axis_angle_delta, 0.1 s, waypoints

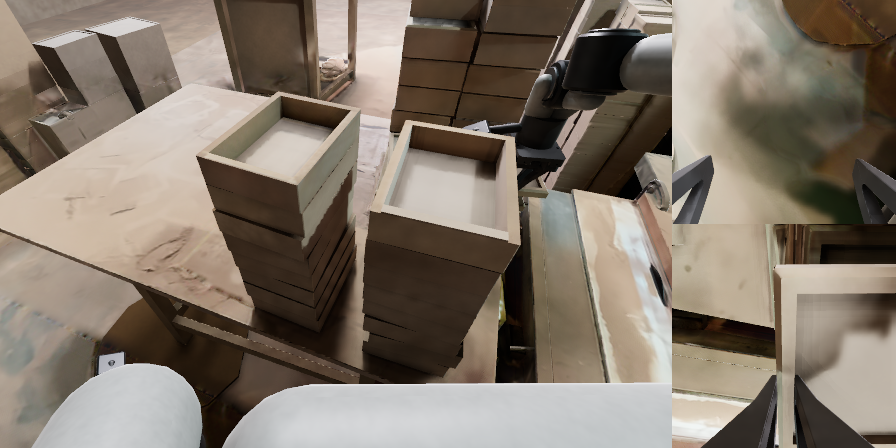R 518 -252 161, 0 -1 -100, 99 -16 0, 10. L 219 470 -151, 15 50 -85, 37 -83 -43, 89. Base. Camera 63 61 531, 70 0 -72, 0 -100 0

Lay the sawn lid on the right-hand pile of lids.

right position: 0.2 -0.4 0.0; rotation: -0.38 -0.33 -0.86 1.1; gripper: 0.0
left position: 0.0 0.0 0.0; rotation: 0.43 -0.52 -0.74 0.7
base: 0.0 0.0 -0.1
